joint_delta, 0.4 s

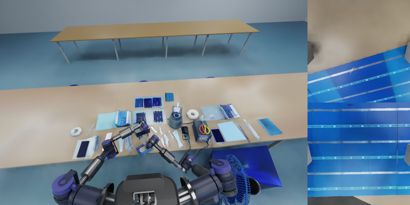R joints 131 -100 -119 -79 6 97 22, 427 31 32, 33 17 -93, 46 -89 0, 90. L joints 23 95 -21 -42 -59 86 102, 564 47 17, 0 0 -100, -31 95 0, 89. Camera -109 -42 1320, 67 -3 -74, -7 -100 -2

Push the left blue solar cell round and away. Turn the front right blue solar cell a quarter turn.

R503510484513523480490499 L500500500500500500500501
